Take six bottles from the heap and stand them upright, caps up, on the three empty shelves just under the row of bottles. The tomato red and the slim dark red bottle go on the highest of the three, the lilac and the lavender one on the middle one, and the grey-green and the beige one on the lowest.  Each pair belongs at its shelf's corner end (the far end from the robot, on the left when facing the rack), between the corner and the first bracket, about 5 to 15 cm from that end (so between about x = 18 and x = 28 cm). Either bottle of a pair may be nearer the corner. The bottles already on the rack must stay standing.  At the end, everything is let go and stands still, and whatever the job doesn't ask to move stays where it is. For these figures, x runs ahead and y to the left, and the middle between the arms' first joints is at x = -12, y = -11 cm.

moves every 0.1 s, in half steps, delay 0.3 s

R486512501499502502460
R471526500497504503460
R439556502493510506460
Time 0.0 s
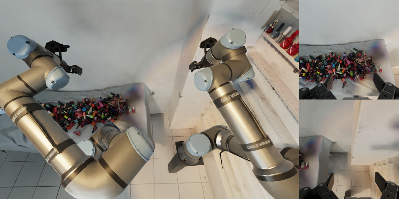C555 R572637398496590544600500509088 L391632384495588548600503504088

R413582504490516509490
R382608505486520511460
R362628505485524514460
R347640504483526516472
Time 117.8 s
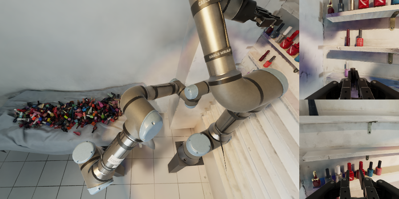C555 R627562387597517481481500402024 L634634385594493533533498406012

L610514524
L585520521
L555520514
L533518509
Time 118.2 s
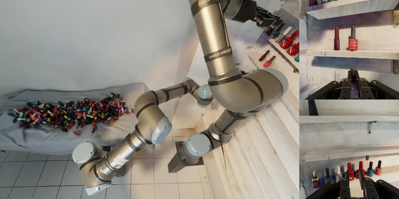C555 R627562387597517481481500402024 L652633387594491532532500405012

L518514506
L511510504
L506508501
L504508501
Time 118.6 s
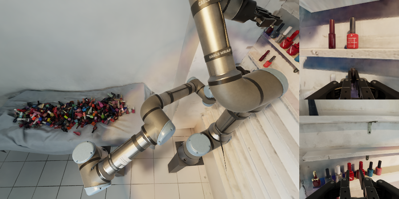C555 R627562387597517481481500402024 L658634388595491531531500405012

L502506500
L502504500
hold
hold
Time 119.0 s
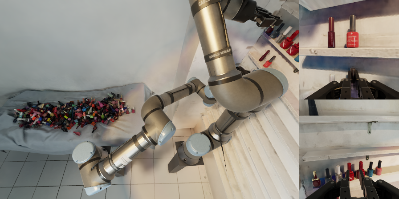C555 R627562387597517481481500402024 L658635388595491531531500405012

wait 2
L498500500
L498502500
L499504502
L499506502
L499504502
L499506502
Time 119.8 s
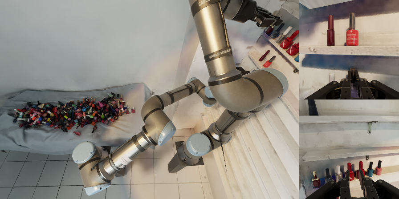C555 R627562387597517481481500402024 L659636388595491531532500405012

L499508502
L499510504
L499510504
L499510504
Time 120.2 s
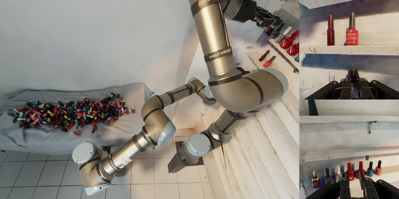C555 R627562387597517481481500402024 L659636388595491531531500405012

L500510502
L500510502
L500510502
L500510502
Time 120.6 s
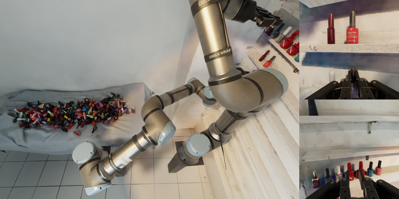C555 R627562387597517481481500402024 L658637388595491531531500405012

L499510502
L499510502
L499510502
L499510502
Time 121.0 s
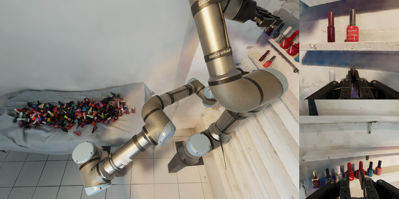C555 R627562387597517481481500402024 L659638389595491531531500405012

L500510502
L500510502
L500510502
L500500500
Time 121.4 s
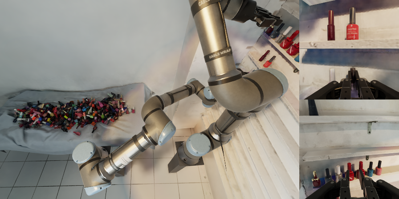C555 R627562387597517481481500402024 L658638388595491531531500405012

hold
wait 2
L500500500500500500514
L500500500500500500512
L500500500500500500512
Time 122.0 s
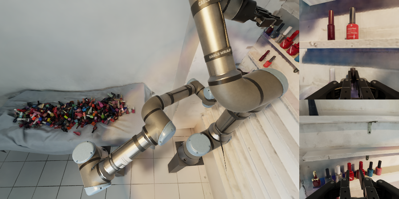C555 R627562387597517481481500402024 L658639388595491531531500405012

L500500500500500500512
L500500500500500500507
hold
hold
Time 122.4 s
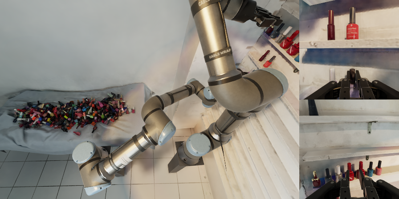C555 R627562387597517481481500402024 L658639388595491531531500405024

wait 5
L485500495
L467498489
L429494477500500500540
L396490467500500500540
L363500456500500500540
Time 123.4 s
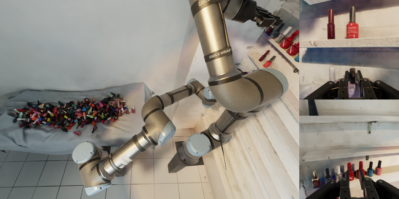C555 R627562387597517481481500402024 L658640388595491531531500405024

L338508447500500500540
L338514447500500498540
L344518448500500498536
L371516458500500498524
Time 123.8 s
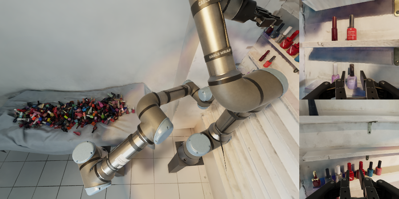C555 R627562387597517481481500402024 L646639384595491531531500405051

L397514464500500500524
L431508477502500500514
L456502486
L476498493
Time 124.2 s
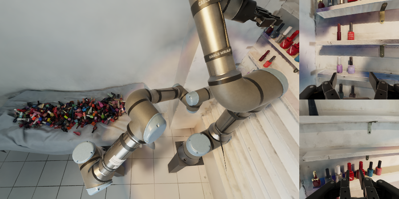C555 R627562387597517481481500402024 L628642378595491531531500405084

L487496497
L494496499
L496496501
L498496500
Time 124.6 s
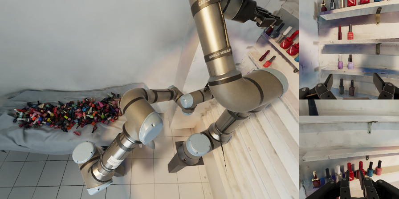C555 R627562387597517481481500402024 L623643377595491531531500405087

hold
hold
hold
hold
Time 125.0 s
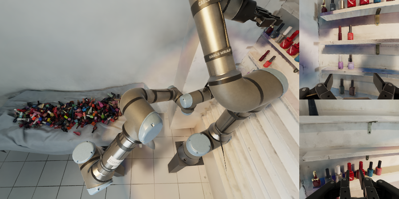C555 R627562387597517481481500402024 L623642376595491531531501405087

hold
hold
hold
hold
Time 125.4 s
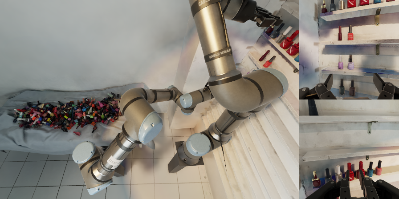C555 R627562387597517481481500402024 L623642377595491531531501405087

hold
hold
hold
hold
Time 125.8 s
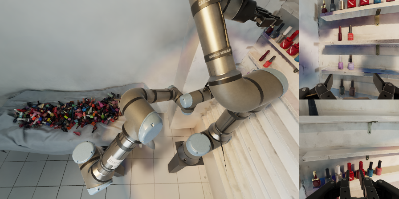C555 R627562387597517481481500402024 L623642377595491531531501405087

hold
hold
hold
hold
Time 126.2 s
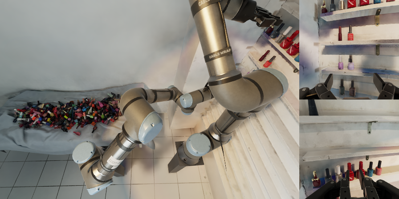C555 R627562387597517481481500402024 L623642377595491531531501405087

done
